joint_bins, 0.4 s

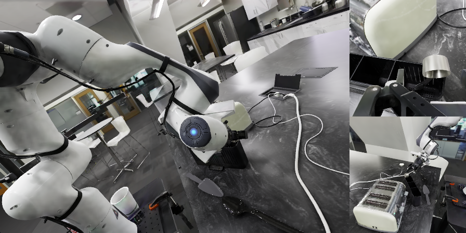R joints -28 16 15 -137 87 136 46, 543 22 148, 45 66 -60, 74 -65 -17, 80. Camera 326 -534 512, 12 95 -30, 84 -26 -48

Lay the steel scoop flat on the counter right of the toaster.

130 131 129 130 129 130 129 233
